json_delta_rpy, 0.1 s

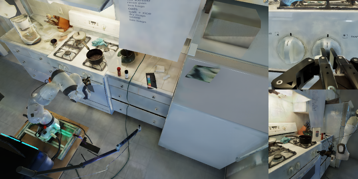R 611 -30 126, 98 13 -14, 13 -99 0, 12. Camera -294 -975 1638, 52 22 -82, 39 -92 0

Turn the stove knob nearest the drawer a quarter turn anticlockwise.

{"arm": {"position": {"x": -0.1, "y": -0.3, "z": 0.3}, "rotation": {"roll": -2.0, "pitch": -0.2, "yaw": 0.2}, "grip": 0.00}}
